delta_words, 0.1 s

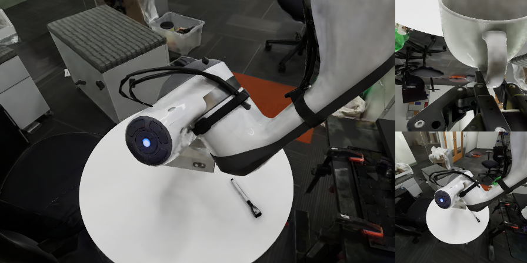R -9 439 495, 18 56 81, -98 1 21, 18. Camera 610, -1 72 69, 100 2 0

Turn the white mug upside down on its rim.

R left 14 down 17 near 14 tipaway 8 tipright 1 close 18
